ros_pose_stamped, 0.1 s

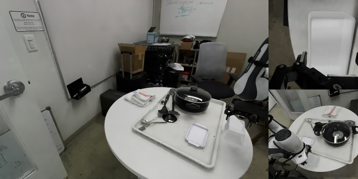R 388 -196 78, -1 -1 -100, 99 15 -1, 88. Camera 411 603 593, 62 -63 -46, -72 -70 -1
pose: {position: {x: 0.3882, y: -0.1958, z: 0.0783}, orientation: {x: -0.651, y: -0.759, z: 0.005, w: 0.000}}
gripper: {position: 0.0875}

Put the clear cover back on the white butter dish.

pose: {position: {x: 0.3894, y: -0.1961, z: 0.0793}, orientation: {x: -0.650, y: -0.760, z: 0.002, w: 0.001}}
